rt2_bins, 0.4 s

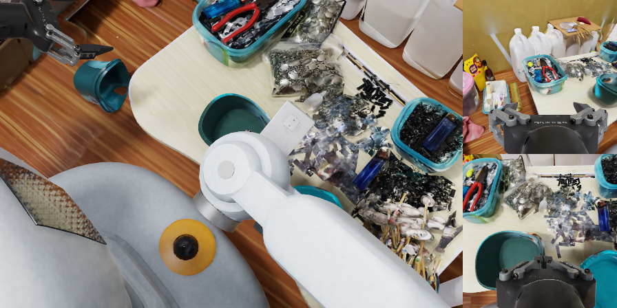R 377 8 87, 38 23 -90, 17 -97 -18, 3. L 307 321 167, 78 -23 -58, -28 -96 0, 102. Camera 126 -188 930, 23 26 -94, 75 -67 0

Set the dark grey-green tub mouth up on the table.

0 127 127 115 128 133 122 255 128 128 128 128 128 128 0
